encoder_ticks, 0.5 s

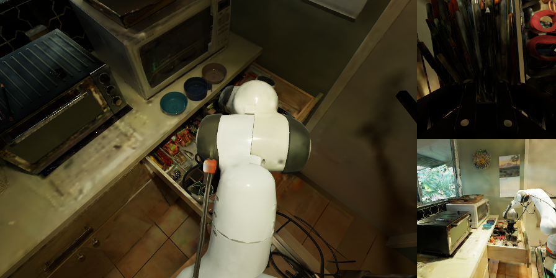R joints -47 42 -6 -102 18 134 -154, 387 -465 87, 1 22 -98, 100 -4 0, 21. Camera 78 -5 1027, 37 -32 -87, -65 -76 -1
1516,2531,1979,891,2258,3569,300,21

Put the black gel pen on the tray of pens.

1517,2528,1979,887,2258,3575,299,24
